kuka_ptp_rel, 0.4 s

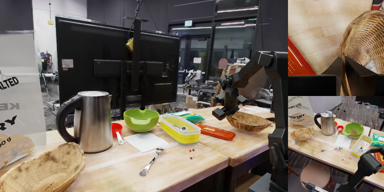R joints -36 110 76 -23 17 -28, 349 -319 86, 24 -54 -81, -29 -83 47, 3. Camera -111 597 339, 79 -58 -18, -58 -81 5

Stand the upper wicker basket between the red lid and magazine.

PTP_REL {A1 0.09, A2 1.26, A3 -1.94, A4 3.21, A5 0.07, A6 0.08}
GRIP(0.0)
